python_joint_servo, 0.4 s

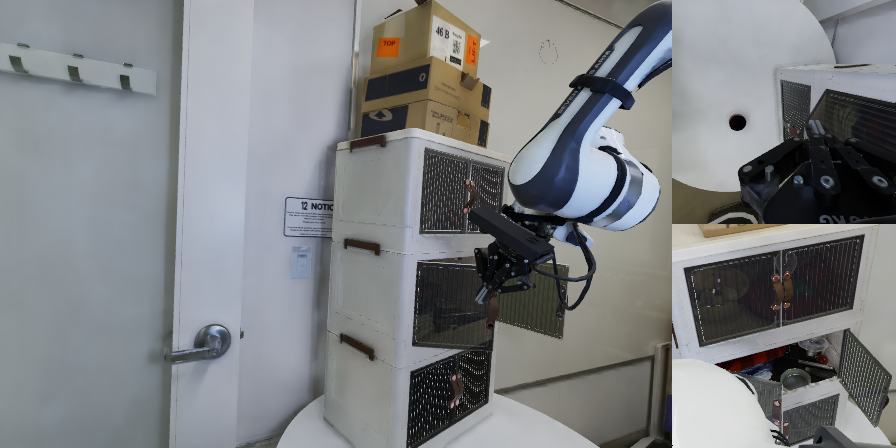R joints -10 -4 12 -156 34 181 59, 506 -37 472, 46 0 -89, 89 -1 46, 0. Camera 152 570 628, 82 -57 -4, -57 -82 5
arm.servo_j([-0.182, -0.063, 0.216, -2.718, 0.600, 3.154, 1.029])
arm.gripper.move(0.000)

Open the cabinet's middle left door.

arm.servo_j([-0.127, -0.036, 0.048, -2.621, 1.026, 3.066, 0.454])
